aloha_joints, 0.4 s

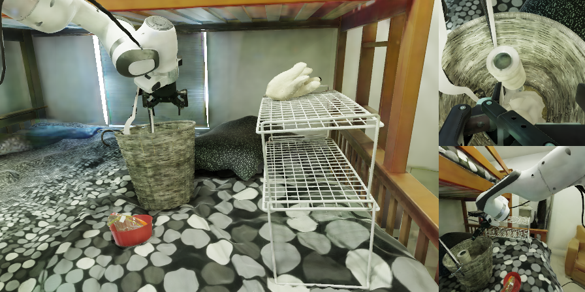R joints 53 37 -29 -84 58 139 114, 689 460 305, 28 54 -79, 87 -49 -3, 83. Camera 227 -480 506, 56 77 -30, 81 -59 -2
[0.925, 0.639, -0.514, -1.471, 1.019, 2.426, 1.997, 0.93]

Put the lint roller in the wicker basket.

done
